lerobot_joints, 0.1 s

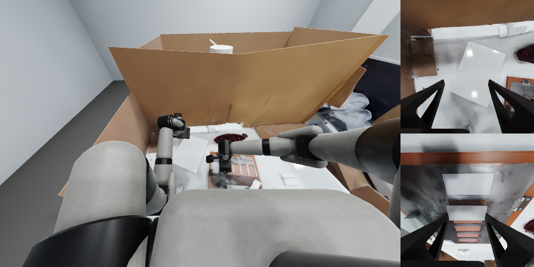R joints -44 22 -84 -87 6 67 -34, 397 -90 40, -2 -15 -99, 99 -12 0, 73. L joints 2 4 1 -121 23 89 20, 538 191 179, 48 1 -87, 0 -100 -1, 89. Torso joints 704. Base. Camera 65 60 693, 69 1 -72, 0 -100 -1
{"right_j1.pos": -44.0, "right_j2.pos": 22.0, "right_j3.pos": -84.0, "right_j4.pos": -87.3, "right_j5.pos": 6.3, "right_j6.pos": 66.7, "right_j7.pos": -33.6, "right_grip.pos": 81, "left_j1.pos": 1.7, "left_j2.pos": 4.1, "left_j3.pos": 1.4, "left_j4.pos": -121.0, "left_j5.pos": 23.1, "left_j6.pos": 89.3, "left_j7.pos": 19.5, "left_grip.pos": 99, "t1.pos": 704.0, "forward.pos": 0.0, "left.pos": 0.0, "turn_left.pos": 0.0}

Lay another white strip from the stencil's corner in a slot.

{"right_j1.pos": -44.0, "right_j2.pos": 21.8, "right_j3.pos": -84.0, "right_j4.pos": -87.0, "right_j5.pos": 6.1, "right_j6.pos": 66.7, "right_j7.pos": -33.6, "right_grip.pos": 76, "left_j1.pos": 1.7, "left_j2.pos": 4.1, "left_j3.pos": 1.4, "left_j4.pos": -121.0, "left_j5.pos": 23.1, "left_j6.pos": 89.3, "left_j7.pos": 19.5, "left_grip.pos": 99, "t1.pos": 704.0, "forward.pos": 0.0, "left.pos": 0.0, "turn_left.pos": 0.0}
